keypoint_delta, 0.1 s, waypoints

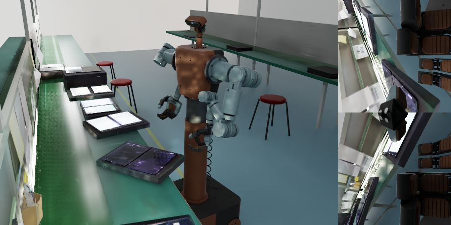R -68 781 2156, -72 0 -69, -5 -100 5, 41, tips -73 -72 109, -79 -123 116, -57 -135 114, -14 -82 61, 5 -92 52. L 119 781 1668, -99 0 14, 1 100 7, 41, tips -73 77 106, -77 126 112, -55 141 112, -12 83 61, 8 92 53. Base. Camera 858, 0 34 94, 100 0 0

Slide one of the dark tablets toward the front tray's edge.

R500500500500504499499495500t500500500i500501500m500500500r500500500l500500501 L500500500501504500501496500t500500500i500500500m500499500r500500500l500500499 B515495504
